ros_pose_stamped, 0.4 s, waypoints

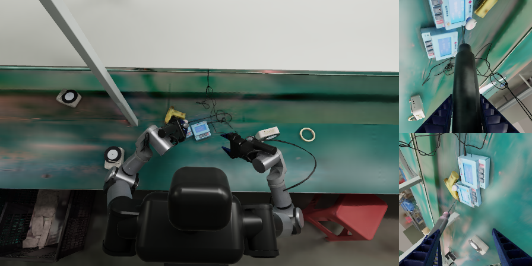R 377 -146 239, 52 53 -67, -71 -16 -68, 69. L 453 54 254, 53 -29 -80, 82 42 39, 35. Camera 45 -18 1282, 34 -1 -94, 2 -100 1
right_pose: {position: {x: 0.3767, y: -0.1462, z: 0.2392}, orientation: {x: -0.759, y: 0.510, z: -0.075, w: 0.399}}
right_gripper: {position: 0.0687}
left_pose: {position: {x: 0.4535, y: 0.0536, z: 0.2541}, orientation: {x: 0.540, y: 0.780, z: 0.033, w: 0.316}}
left_gripper: {position: 0.0350}

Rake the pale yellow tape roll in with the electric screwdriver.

right_pose: {position: {x: 0.3589, y: -0.0595, z: 0.2756}, orientation: {x: -0.712, y: 0.594, z: 0.007, w: 0.374}}
right_gripper: {position: 0.0612}
left_pose: {position: {x: 0.3862, y: 0.0001, z: 0.2475}, orientation: {x: 0.685, y: 0.646, z: 0.034, w: 0.335}}
left_gripper: {position: 0.0000}
